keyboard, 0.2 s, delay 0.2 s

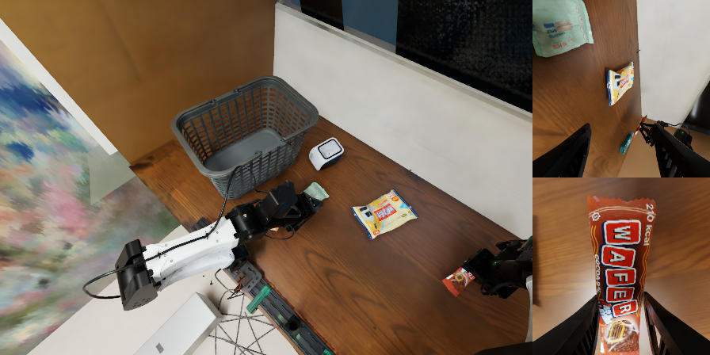R 583 697 116, 14 97 20, 59 8 -81, 42. L 144 638 280, 81 48 34, 44 -88 19, 59. Camera 819, 0 85 52, 100 0 0

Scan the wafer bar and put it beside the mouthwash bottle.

R> d13 f8 s20 k1 e2 x2 L> d25 f5 i1 l1 x1
